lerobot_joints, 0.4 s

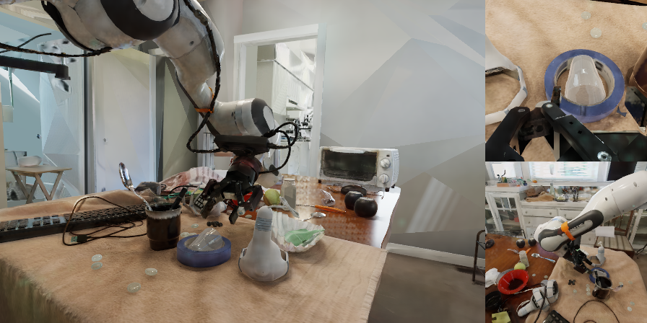R joints 11 60 1 -62 -9 68 -9, 519 62 67, -76 -29 -59, -37 93 1, 64. Camera 176 -395 244, 67 74 -9, 75 -67 3
{"j1.pos": 10.8, "j2.pos": 59.8, "j3.pos": 0.5, "j4.pos": -61.9, "j5.pos": -9.4, "j6.pos": 68.2, "j7.pos": -9.2, "grip.pos": 76}

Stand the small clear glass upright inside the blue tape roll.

{"j1.pos": 11.5, "j2.pos": 61.0, "j3.pos": -0.1, "j4.pos": -60.4, "j5.pos": -9.6, "j6.pos": 67.7, "j7.pos": -9.7, "grip.pos": 75}
